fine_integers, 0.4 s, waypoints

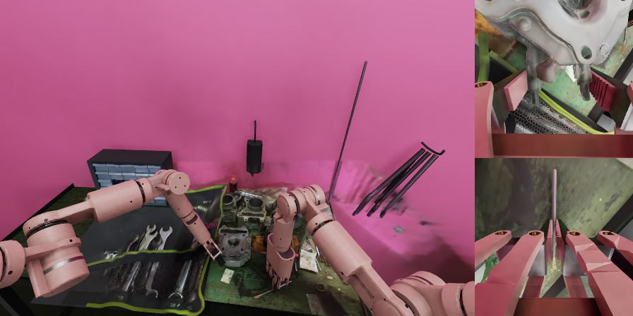R 453 -118 24, 0 -1 -100, -91 -41 0, 4. L 535 66 52, -6 -41 -91, -81 -51 28, 64. Base. Camera 53 -1 712, 86 0 -50, 0 -100 0
45339,-11760,2435,26363,-17044,103,368,53542,6554,5195,24247,-12687,1928,6356,0,0,0

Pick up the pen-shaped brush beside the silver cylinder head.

45489,-11600,1460,26359,-17053,159,2538,53537,6394,5290,24232,-12615,1945,8100,-8,-5,-1
